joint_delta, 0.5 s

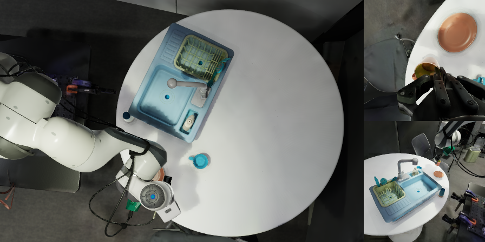R joints -16 28 -11 -118 8 152 -21, 546 -297 87, 8 -8 -99, 19 98 -6, 4. Camera 591 -130 1516, 0 7 -100, 100 7 0

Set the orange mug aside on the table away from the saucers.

R548575468586417476501496
